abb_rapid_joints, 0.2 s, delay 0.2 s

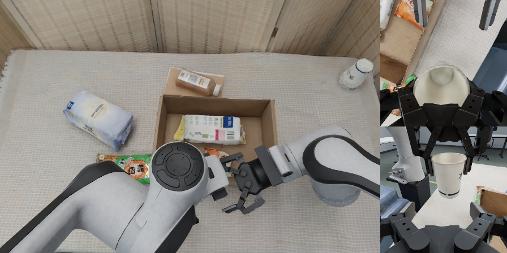R joints -93 62 79 -147 2 123 -157, 343 -95 179, -35 87 -34, 93 37 0, 85. L joints -12 -19 -27 -151 -10 134 -10, 320 -5 206, 3 1 -100, -92 -40 -3, 63. Camera 215 -27 876, 41 1 -91, 2 -100 0
T_ROB_R: MoveAbsJ [-92.9,61.6,78.7,-146.7,1.6,122.8,-157.3], vmax, fine, tool0;
T_ROB_R: g_MoveTo 84.9;
T_ROB_L: MoveAbsJ [-12.3,-19.2,-27.4,-151.1,-10.2,134.1,-10.1], vmax, fine, tool0;
T_ROB_L: g_MoveTo 63.1;

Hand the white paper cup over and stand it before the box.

T_ROB_R: MoveAbsJ [-89.9,70.0,76.0,-152.5,-3.4,133.9,-152.3], vmax, fine, tool0;
T_ROB_R: g_MoveTo 85.0;
T_ROB_L: MoveAbsJ [-13.0,-13.6,-29.2,-145.5,-8.9,133.1,-10.0], vmax, fine, tool0;
T_ROB_L: g_MoveTo 63.0;
